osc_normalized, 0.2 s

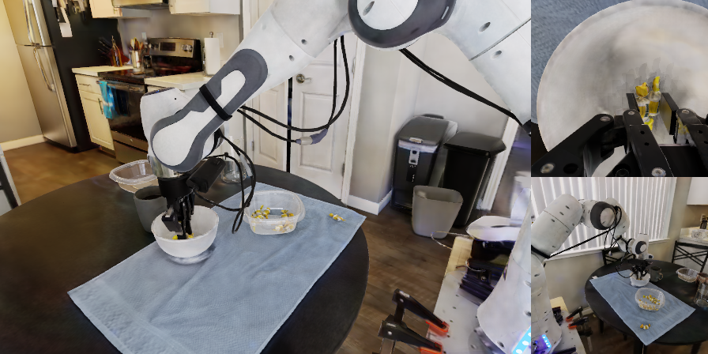R 682 145 48, -2 -2 -100, -43 90 0, 25. Camera 130 571 502, 53 -74 -41, -82 -58 -1

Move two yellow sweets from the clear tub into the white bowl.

[0.000, 0.001, -0.035, 0.001, -0.001, 0.004, 1.00]
